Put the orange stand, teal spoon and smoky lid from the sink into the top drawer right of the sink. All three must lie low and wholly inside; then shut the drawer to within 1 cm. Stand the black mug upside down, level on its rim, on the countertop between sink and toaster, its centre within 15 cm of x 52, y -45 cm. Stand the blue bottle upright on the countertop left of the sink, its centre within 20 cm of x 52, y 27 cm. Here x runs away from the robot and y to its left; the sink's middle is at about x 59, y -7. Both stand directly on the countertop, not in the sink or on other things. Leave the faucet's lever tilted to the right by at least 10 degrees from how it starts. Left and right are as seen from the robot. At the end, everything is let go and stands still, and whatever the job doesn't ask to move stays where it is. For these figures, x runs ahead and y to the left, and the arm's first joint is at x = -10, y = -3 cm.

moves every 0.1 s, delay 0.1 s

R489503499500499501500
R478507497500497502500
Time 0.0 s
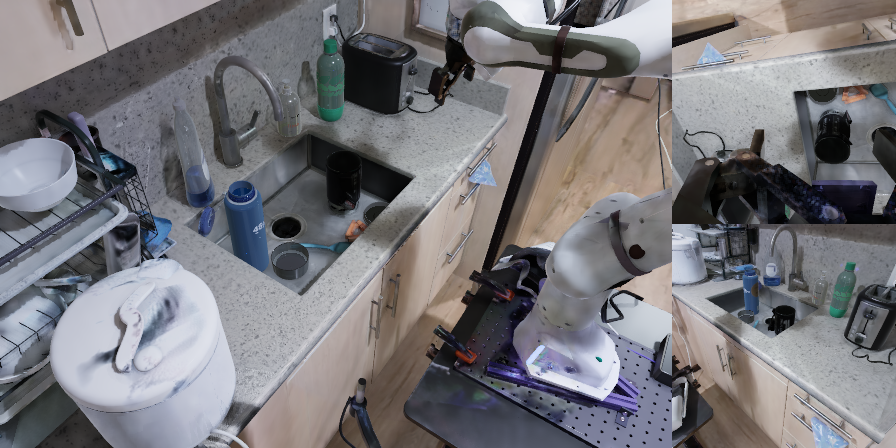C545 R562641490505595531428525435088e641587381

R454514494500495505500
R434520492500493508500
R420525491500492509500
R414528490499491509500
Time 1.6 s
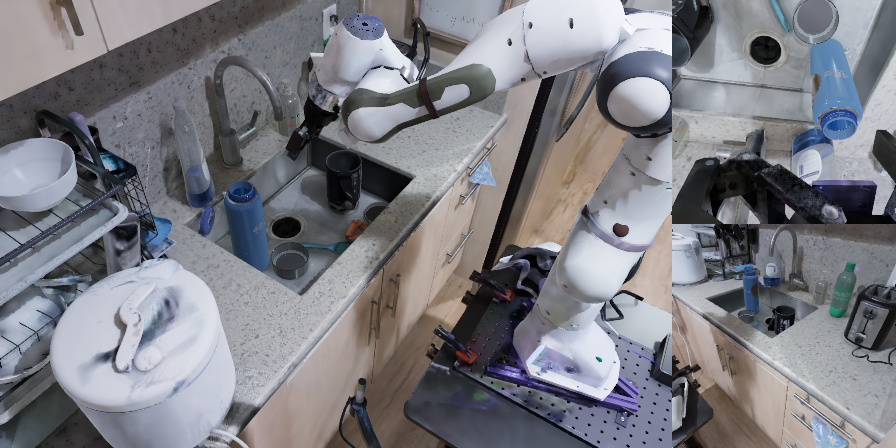C545 R481668477466591526450506414088e606582408

R413538503499493508500
R420545507500493507500
R437542511500495505500
R452536513501497503500
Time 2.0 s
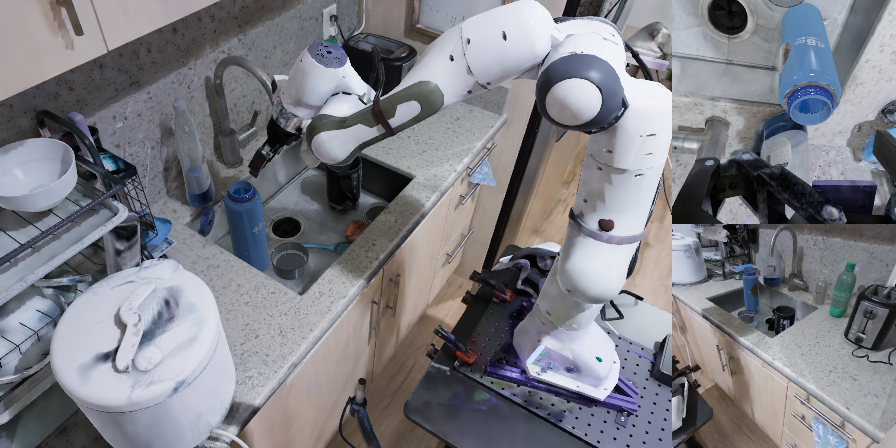C545 R458679475458588522455501411088e589588417

R468520511501498502500
R479505509502498502500
R486495506502498502500
R491491504503498502500
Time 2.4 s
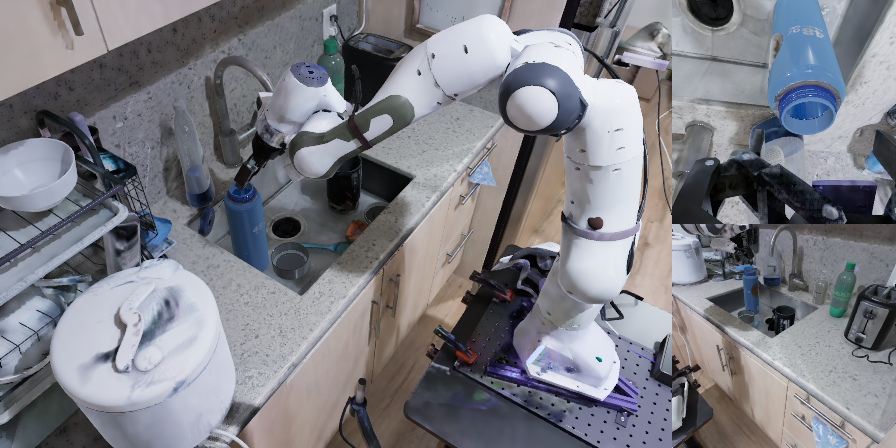C545 R448691477456588520457499410088e579594423

R493492503502498502500
R494494503
R495496502
R496498502
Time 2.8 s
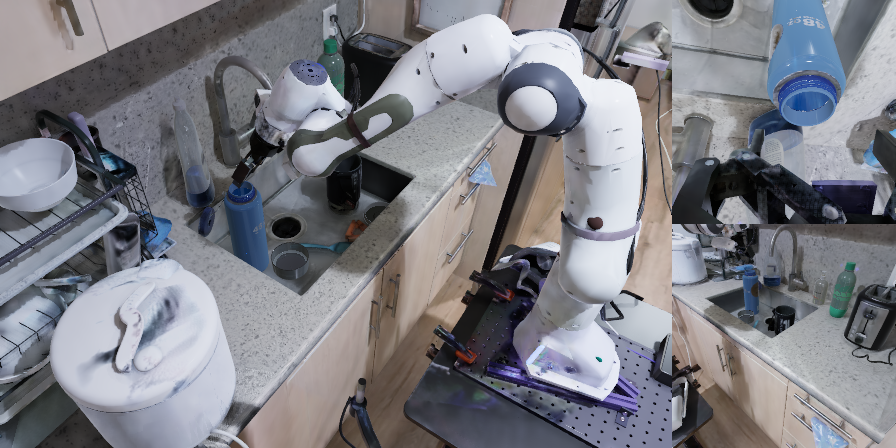C545 R447689478455587520458499409088e578595423

R498500501
hold
hold
hold
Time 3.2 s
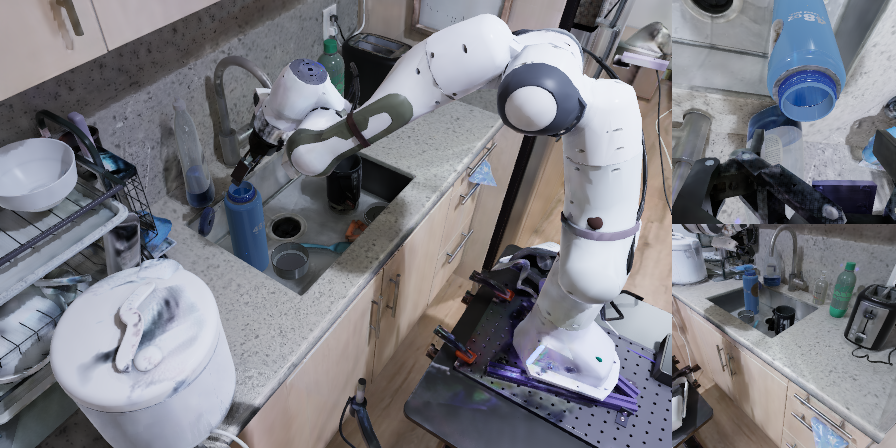C545 R446688478454586521458500409088e578595423

hold
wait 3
R497512502
R494524503
R487537506
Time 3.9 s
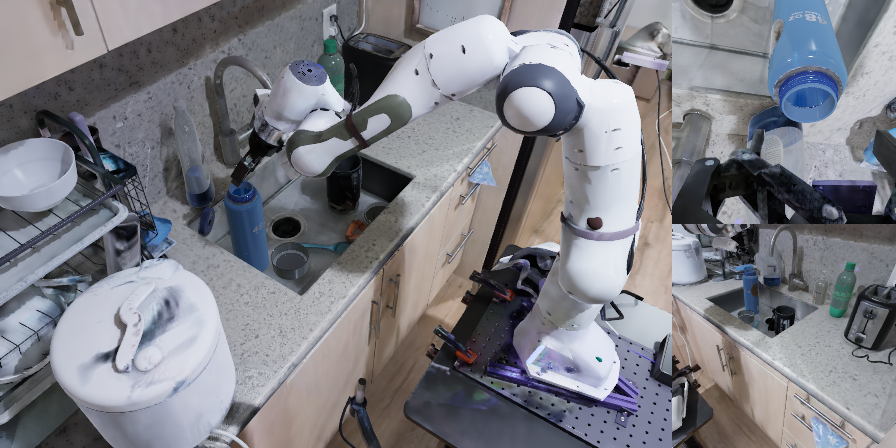C545 R446689478454586521458500409088e578595424

R481545509
R480540510
R481532509
R487517507
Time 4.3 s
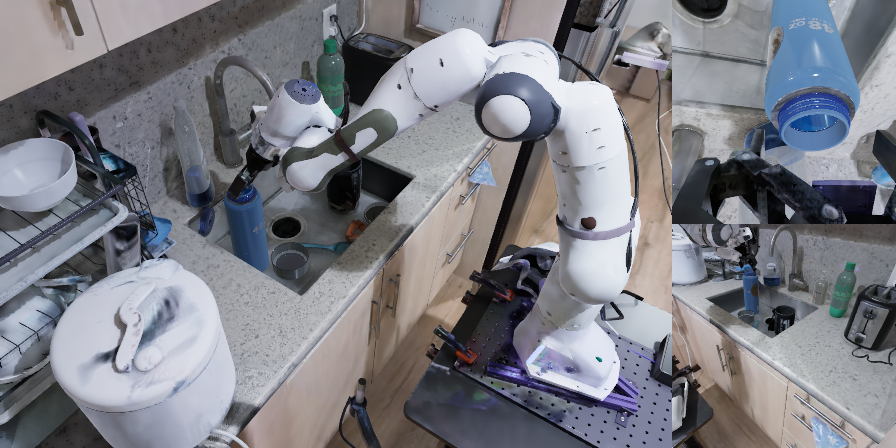C545 R443701480454587520458499409088e571600427

R492506505
R496499503
R498496502
R500497502501501499460
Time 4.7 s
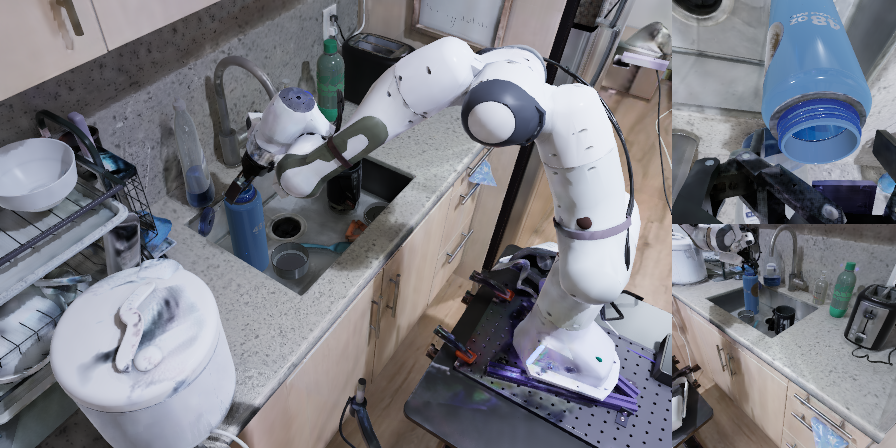C545 R440705481454586520458499409088e568604428

R501498501501501499460
R502500500500501499460
R502501499500501499460
R502501499499501499460
